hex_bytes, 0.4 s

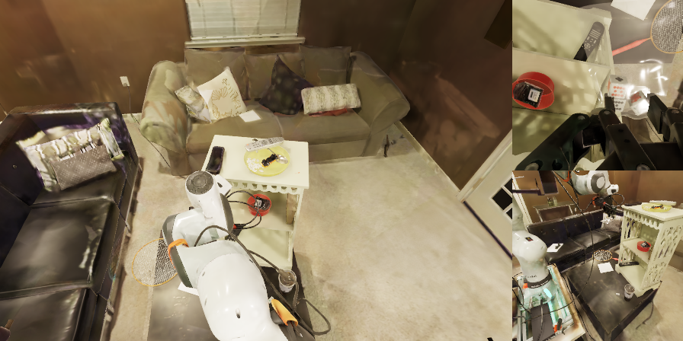R -156 833 594, -5 93 37, -99 0 -12, 37. Camera 1512, 0 71 70, 100 -1 0

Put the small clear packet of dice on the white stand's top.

4236D34B884C7648F3FF7
